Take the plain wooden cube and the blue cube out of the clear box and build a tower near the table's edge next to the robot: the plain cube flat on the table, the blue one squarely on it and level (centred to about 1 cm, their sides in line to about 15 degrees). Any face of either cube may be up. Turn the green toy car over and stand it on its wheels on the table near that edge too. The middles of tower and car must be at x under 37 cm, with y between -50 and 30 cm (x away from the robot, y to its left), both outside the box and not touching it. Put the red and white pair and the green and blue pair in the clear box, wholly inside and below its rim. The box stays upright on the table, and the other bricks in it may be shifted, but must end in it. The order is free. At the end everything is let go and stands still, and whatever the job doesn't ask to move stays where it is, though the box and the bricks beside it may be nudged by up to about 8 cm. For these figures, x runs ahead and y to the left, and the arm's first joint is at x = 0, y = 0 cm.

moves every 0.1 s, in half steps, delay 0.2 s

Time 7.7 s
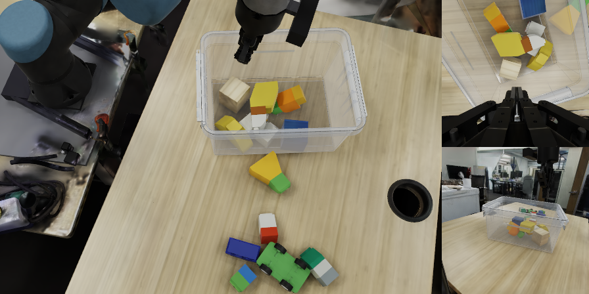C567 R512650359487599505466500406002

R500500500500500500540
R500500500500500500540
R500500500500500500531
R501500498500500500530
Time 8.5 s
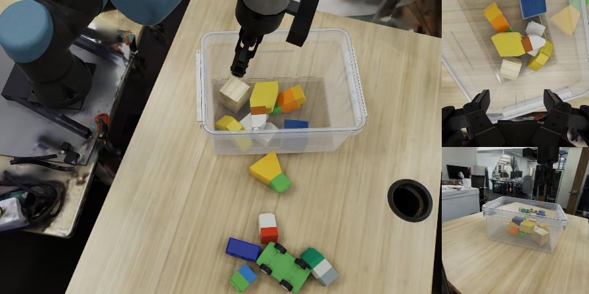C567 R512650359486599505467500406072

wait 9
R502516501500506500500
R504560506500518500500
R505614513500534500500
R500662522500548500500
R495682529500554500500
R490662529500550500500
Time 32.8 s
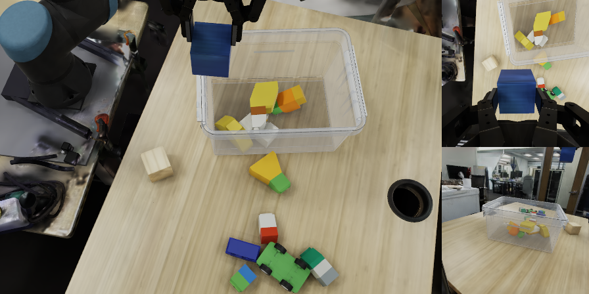C567 R498604334498599487599501490048

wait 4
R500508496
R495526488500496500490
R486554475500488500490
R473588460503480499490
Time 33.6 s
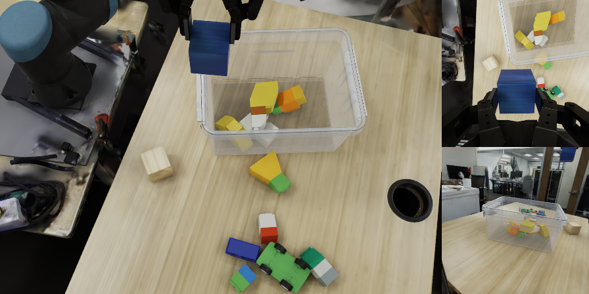C567 R498603334498599486599500490048

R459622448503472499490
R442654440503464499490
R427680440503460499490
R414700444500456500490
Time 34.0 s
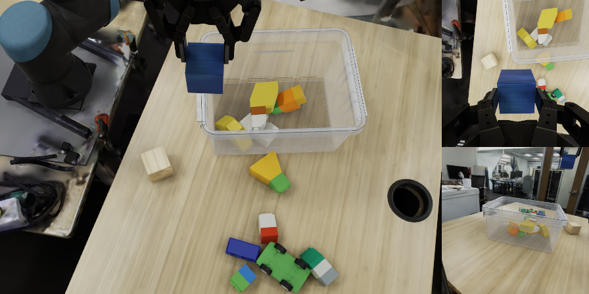C567 R495614329500599487600500498048

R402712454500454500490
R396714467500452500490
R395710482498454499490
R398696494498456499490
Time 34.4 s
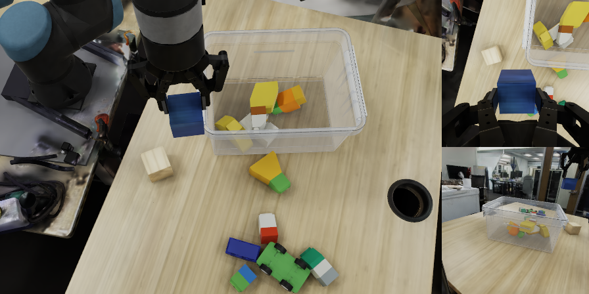C567 R484638322502599488599500517048

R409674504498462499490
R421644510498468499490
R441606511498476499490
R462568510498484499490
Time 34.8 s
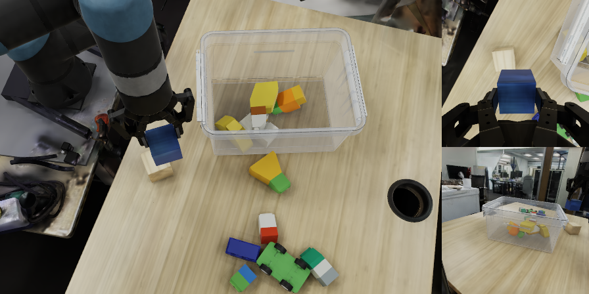C567 R473660321505599487594500534048

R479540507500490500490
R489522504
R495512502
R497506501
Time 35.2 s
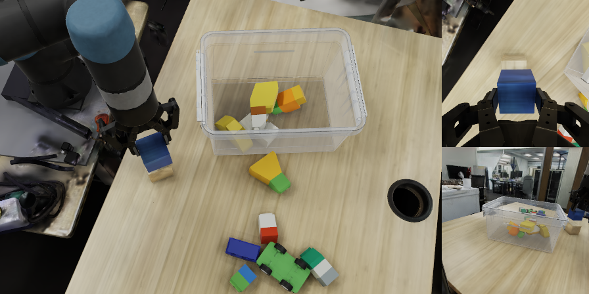C567 R468668322506599487592500540048

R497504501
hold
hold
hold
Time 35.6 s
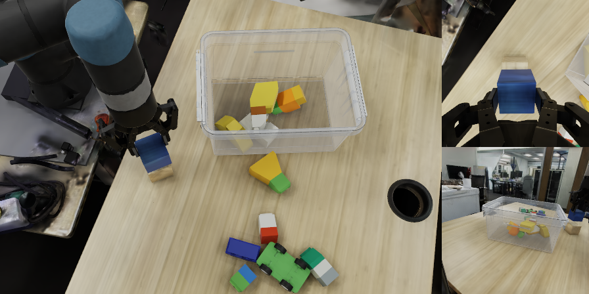C567 R468669322506599488591500540048

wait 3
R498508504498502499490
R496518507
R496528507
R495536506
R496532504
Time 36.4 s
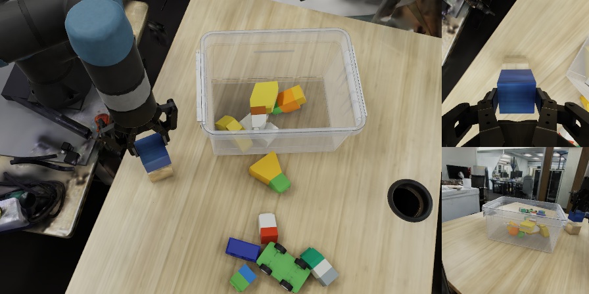C567 R468670323506599487592500540048

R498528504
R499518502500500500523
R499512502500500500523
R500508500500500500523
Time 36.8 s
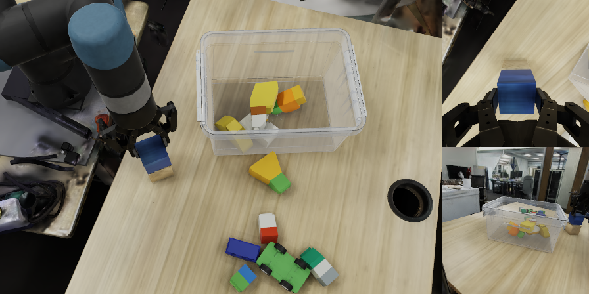C567 R467674323506599487592500540048

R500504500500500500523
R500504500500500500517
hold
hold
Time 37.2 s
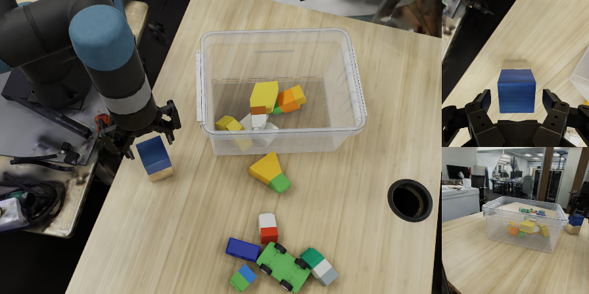C567 R467674323506599486592500540071

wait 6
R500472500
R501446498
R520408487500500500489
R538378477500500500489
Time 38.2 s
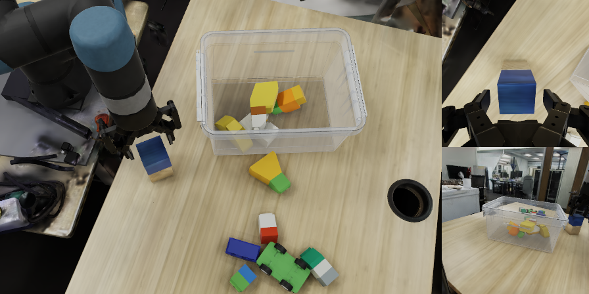C567 R467674323506599487592500540071

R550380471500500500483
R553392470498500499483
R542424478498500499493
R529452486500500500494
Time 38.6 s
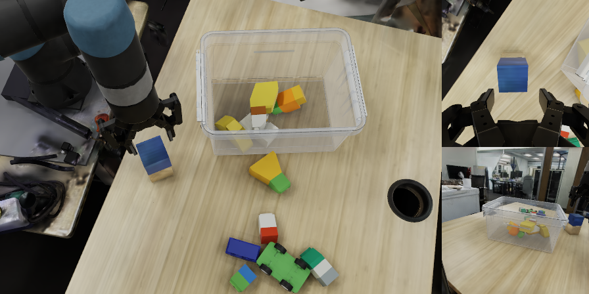C567 R471661321506599487592499539060

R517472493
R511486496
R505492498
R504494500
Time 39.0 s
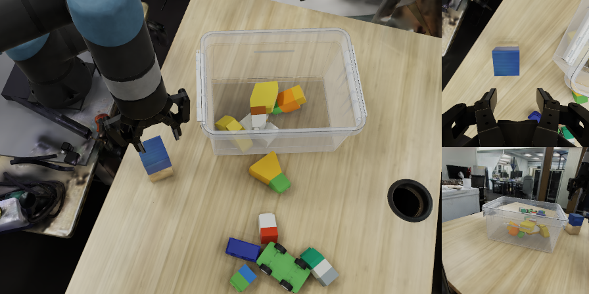C567 R474655319506599487592499539054

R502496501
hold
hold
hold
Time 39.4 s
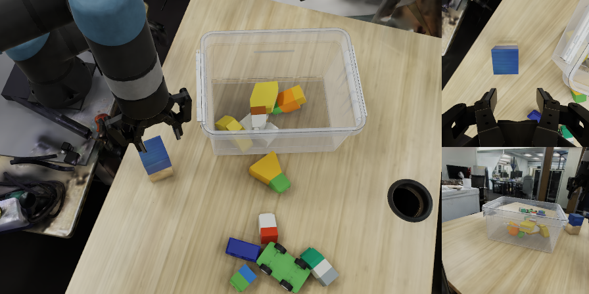C567 R475655319506599487592499539054

hold
R505502494
R525504477503506499500
R555510451505514498500
R593520425509522500500
R630538399512532499500
R663564382515538501500
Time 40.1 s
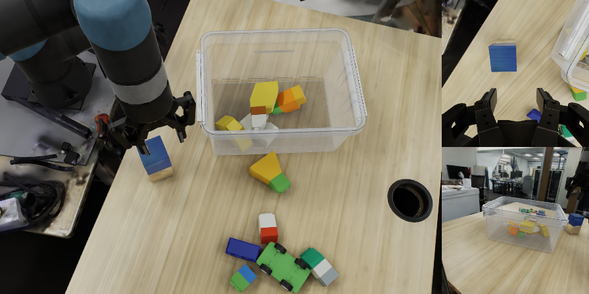C567 R479655315506599488593499536054

R689592375514542503500
R702620379516544504500
R659602409512534504500
R655616421512534504500
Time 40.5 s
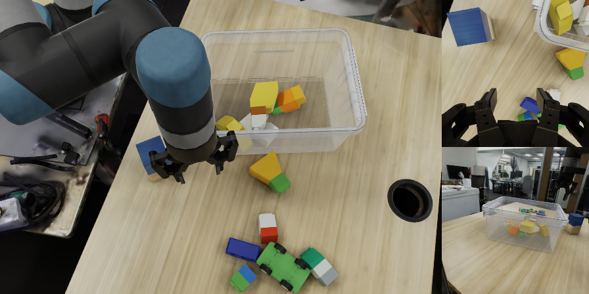C567 R498663301504600494598498521054

R644622435511530505500
R631622447509528504500
R607606459507522504500
R575576475505516503500
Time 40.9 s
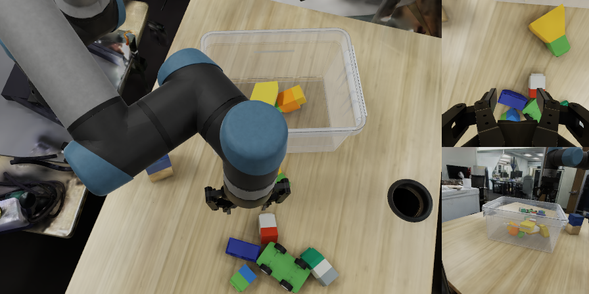C567 R516676292501600498600499507054

R546548485502510501500
R524526492
R513514495
R505508498
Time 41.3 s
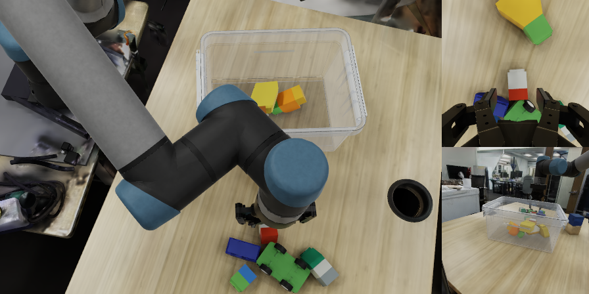C567 R525685289500600500600500501054

R503504499
hold
hold
hold
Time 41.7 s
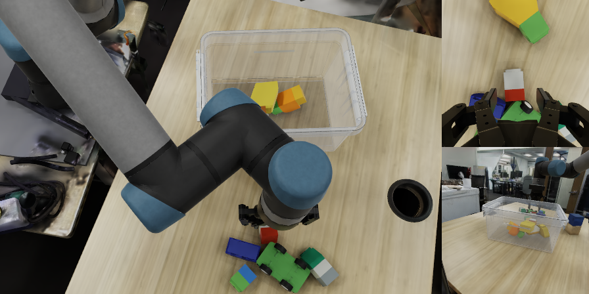C567 R526686289500600500600500500054

hold
R497510501502494501500
R495518502502490501500
R494526504502486501500
R492532503500486500500
R493538501500488500500
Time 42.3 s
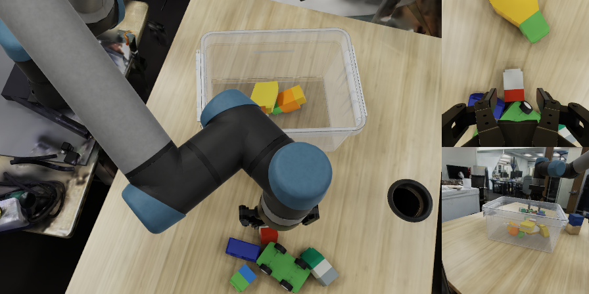C567 R526687289500600500600500503054

R493540501500492500500
R494542499
R496542500
R496536500
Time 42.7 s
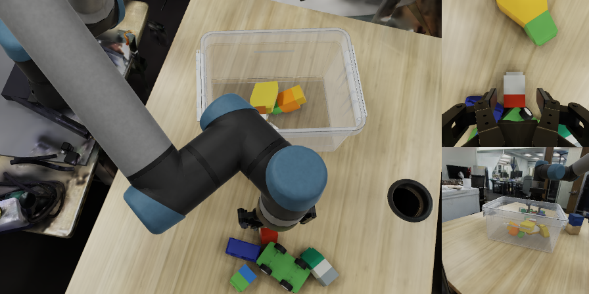C567 R525691289500600500600500508054

R496528498
R496520498502500501460
R496512498502500501460
R496508498500500500460
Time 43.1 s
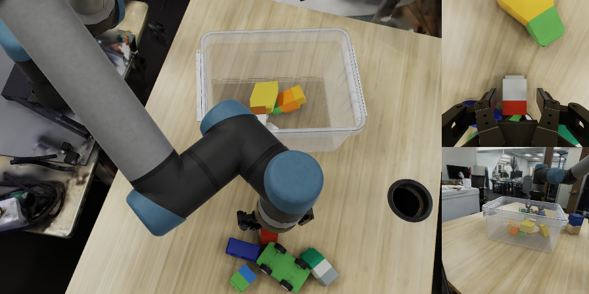C567 R525695289500600500600500508054

R496504498
R496502498500500500462
R494502499500500500470
R494502499502500501470
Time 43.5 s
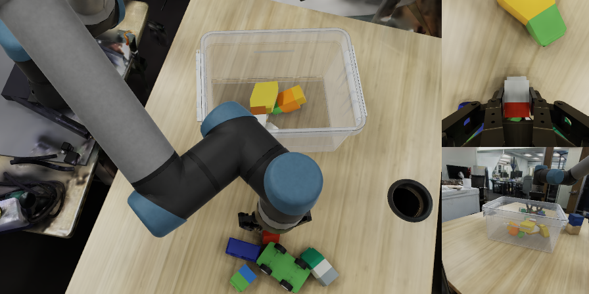C567 R526696289500600500600500508030

R494502499502500501470
R494502499
R494502499
R496502500
R496502500
R496476500
R496452500
R496406500
R496366498
R503340517
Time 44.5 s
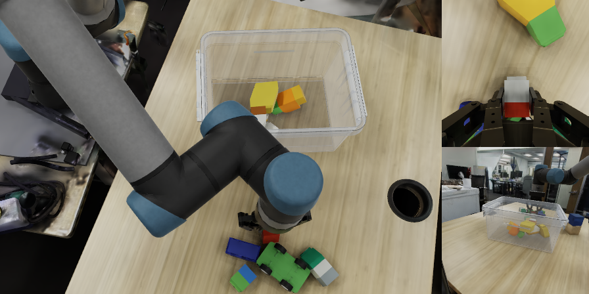C567 R525693289500600500600500509030

R510328534
R510364534
R518368558
R527372576
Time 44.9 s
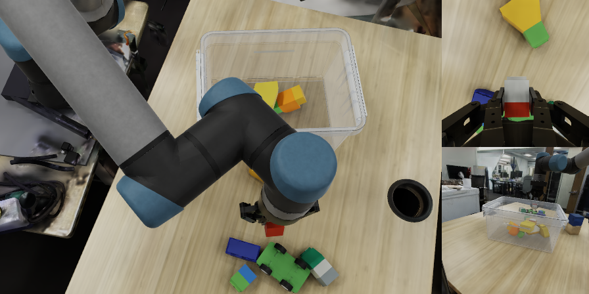C567 R526675291500600501600500508030

R534364595
R540358609
R530386588
R533384592
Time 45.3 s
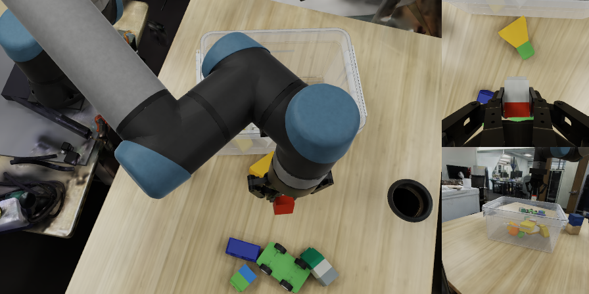C567 R529661300500600501600500508030

R533380596
R537370605
R540360613
R529388590
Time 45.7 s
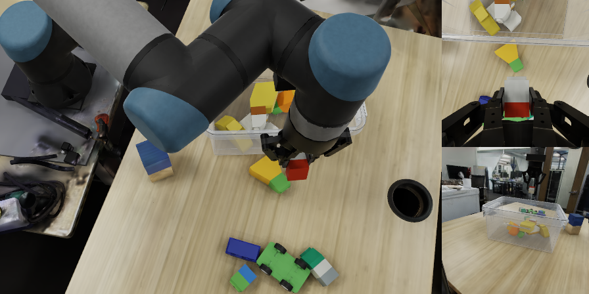C567 R534648311500600501600500508030

R530386593
R531382596
R535372604
R536364612
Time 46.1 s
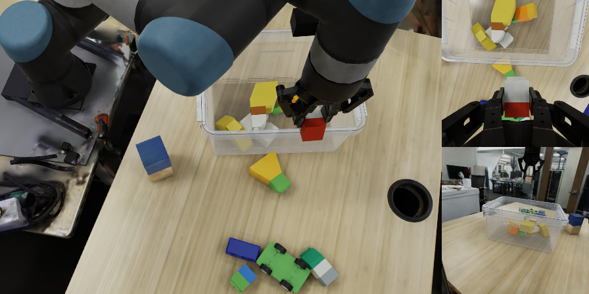C567 R538634323500600501600500508030

R528392588
R523408576
R518424563
R514446545
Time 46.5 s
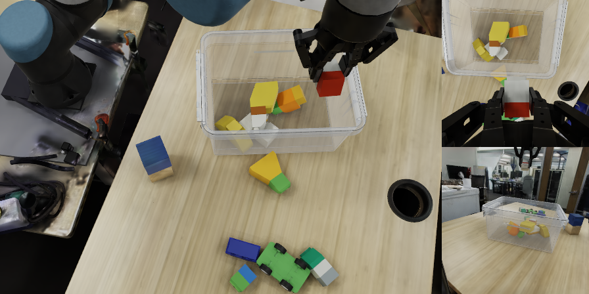C567 R542620334500600500600500508030

R507464530
R505478518
R502488510
R499494506
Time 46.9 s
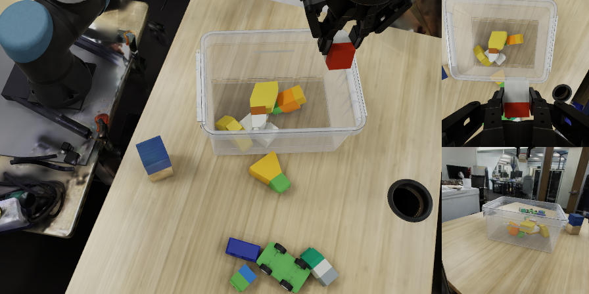C567 R544614339500600500600500508030

R500496504
R498498504
hold
hold
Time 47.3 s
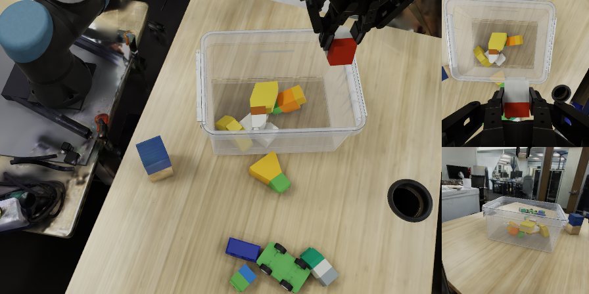C567 R544613340500600500600500508030

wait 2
R505514498500504500490
R515554496500512500490
R529612496500522500490
R538680501500534500490
R540738509500546500490
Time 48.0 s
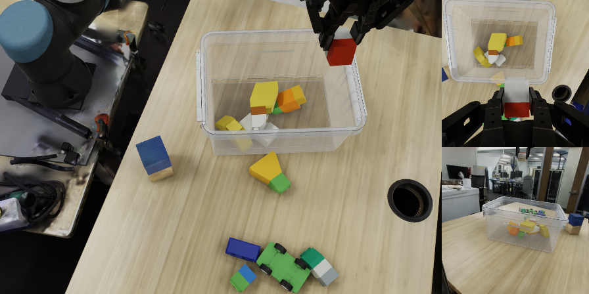C567 R545616340500600500600500506030

R529702510500538500490
R517728520500544500490
R503738530500546500490
R488748539500548500490
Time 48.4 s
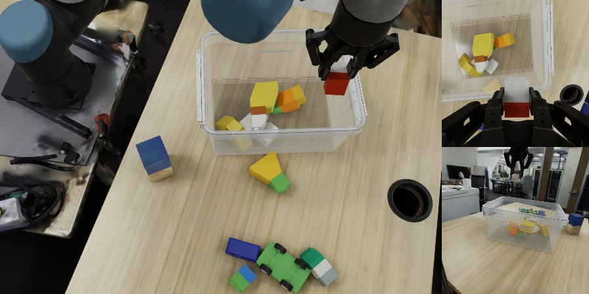C567 R549641340500600500599500489030

R477734542500546500490
R474688539500536500490
R478628527500526500490
R485578517500514500490
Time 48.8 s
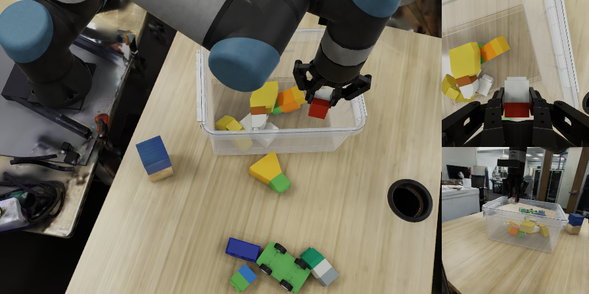C567 R548669344500600500595500470030

R491542509499508502490
R496522504
R496514503
R499508502
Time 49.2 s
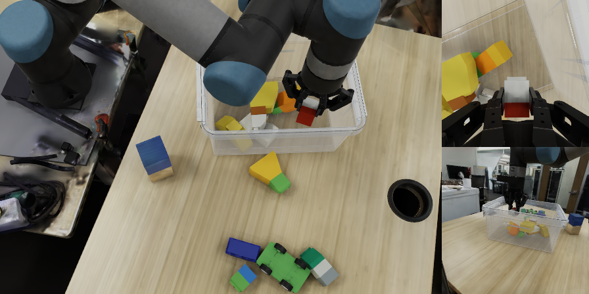C567 R546677346500600500593500464030

R499506502
R500504500
hold
hold
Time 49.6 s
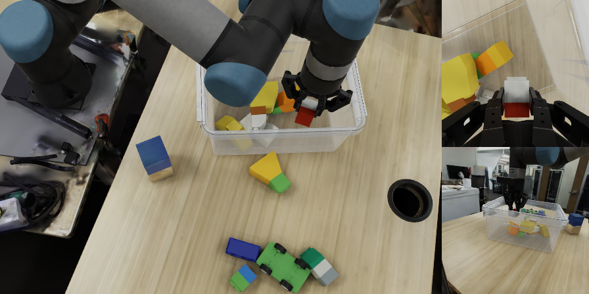C567 R546678347500600500593500464030

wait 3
R500510500
R500520500
R500532500
R500540500
R500544500
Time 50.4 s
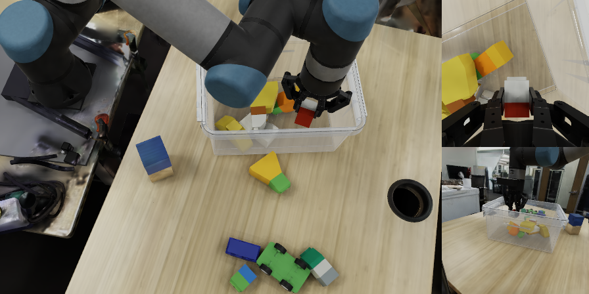C567 R546680347500600500593500464030

R500548500
R500548500
R500548500
R498548499
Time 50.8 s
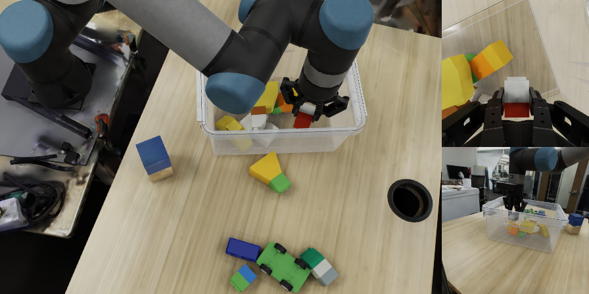C567 R546685347500600500593500464030

R498548499
R498540499
R498532499
R500522500500500500516
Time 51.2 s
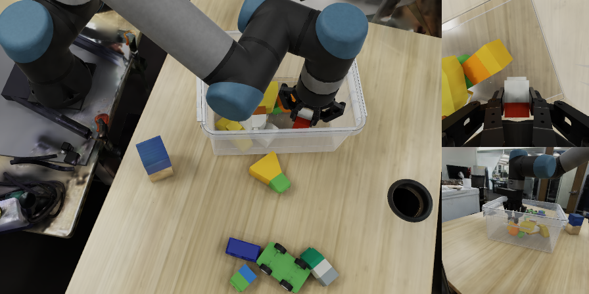C567 R546691347500600500593500464030

R500512500500500500516
R500508500500500500516
R500504500500500500516
R500502500500500500510
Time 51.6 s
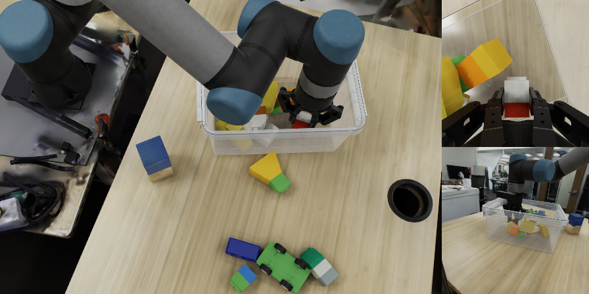C567 R546693347500600500593500464036

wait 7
R500478500
R500458500
R500418500
R500382500
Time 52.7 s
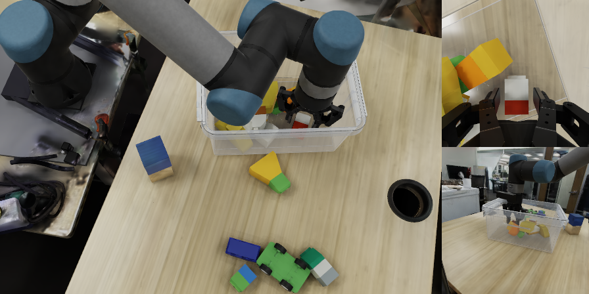C567 R546693347499600500593500464045

R501356498
R499338497
R494330486
R490328475
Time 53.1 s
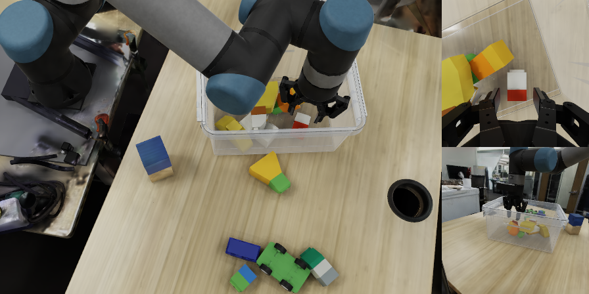C567 R546680347499600500593501464045

R484332461501500498507
R480336450501500498507
R479360452501500498509
R482384455501500498508
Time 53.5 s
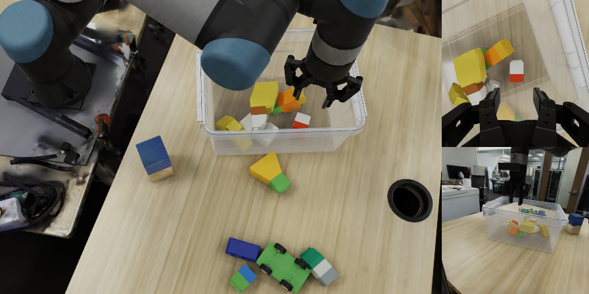C567 R545660344499600500593501465046

R486418469
R490446479
R495466488
R497478492
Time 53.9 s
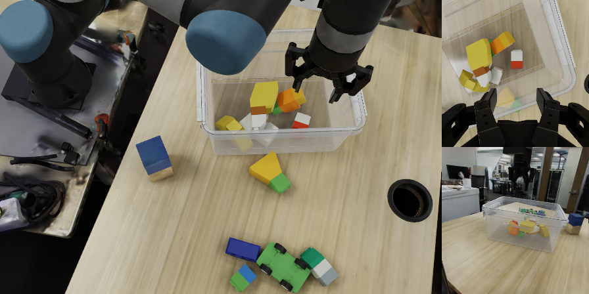C567 R543648339499600501594501465054

R498486495
R498488495
R499490497
R499494497
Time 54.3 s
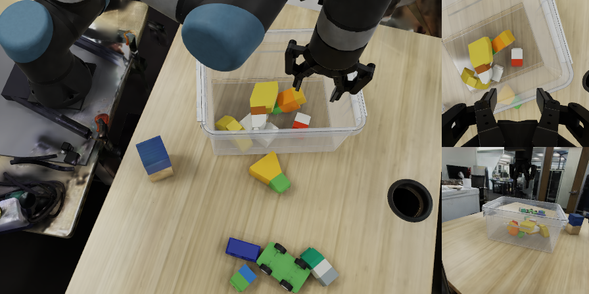C567 R543647339500600501594501465054

hold
hold
hold
hold
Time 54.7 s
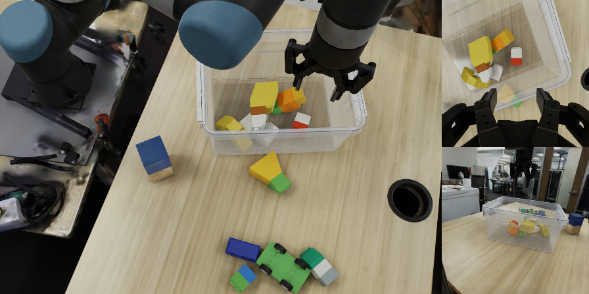C567 R543646338500600500593500465054

hold
R497520465500506500500
R484564374500522500500
R451626255500542500500
R452620271499538502500
R456598318499530502500
R415632262499540502500
